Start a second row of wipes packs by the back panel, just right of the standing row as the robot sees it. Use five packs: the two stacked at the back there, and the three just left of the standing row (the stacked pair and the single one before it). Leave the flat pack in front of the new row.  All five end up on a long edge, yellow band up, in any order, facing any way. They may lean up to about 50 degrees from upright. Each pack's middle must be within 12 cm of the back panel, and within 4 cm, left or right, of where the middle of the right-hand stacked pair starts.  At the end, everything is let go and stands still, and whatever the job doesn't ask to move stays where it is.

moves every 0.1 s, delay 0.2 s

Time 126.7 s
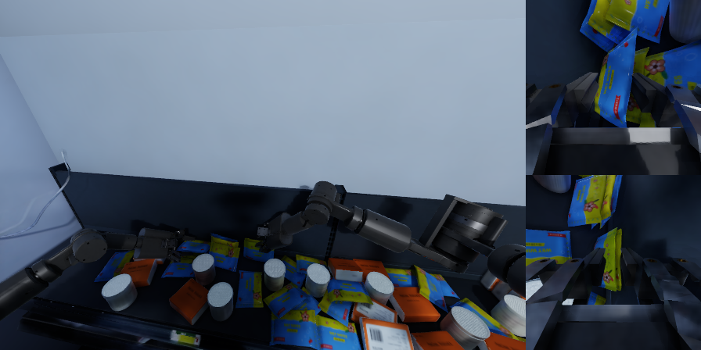C526 R495637380459577549511451587022e598580319 L425654388556564552504561421045e348611279 E500526

L502496498511511499500e493498494
L502499498506506500500e495497497
L500500499
hold
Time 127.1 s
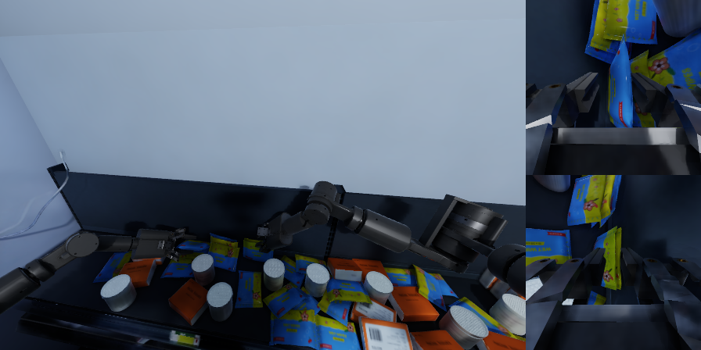C526 R494637380459577549510451587022e598580319 L426651388566555551491573432045e345610278 E500526

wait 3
L501500502
L501500503
L501500503
L500500504
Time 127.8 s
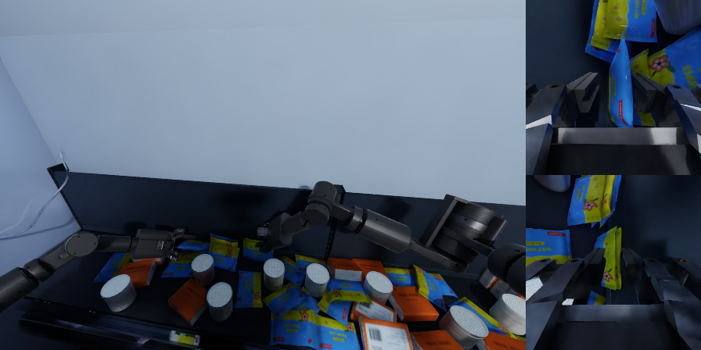C526 R494637380459577549510451587022e598580319 L426651388566556551491573432045e345609278 E500526

L500500502
hold
hold
hold
